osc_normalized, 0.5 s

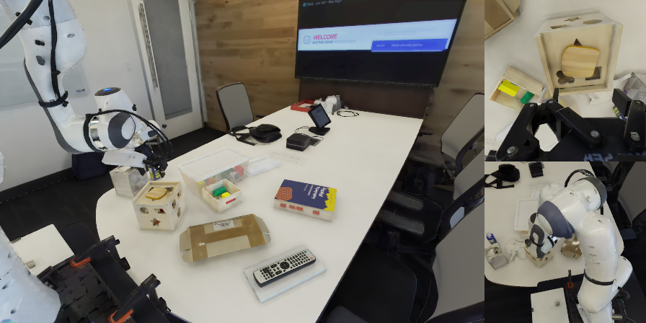R 456 255 213, 28 13 -95, -43 90 0, 79. Camera 81 -495 648, 68 57 -45, 63 -78 -3

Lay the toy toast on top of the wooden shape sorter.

[0.000, -0.001, 0.111, -0.036, 0.082, 0.008, -0.99]
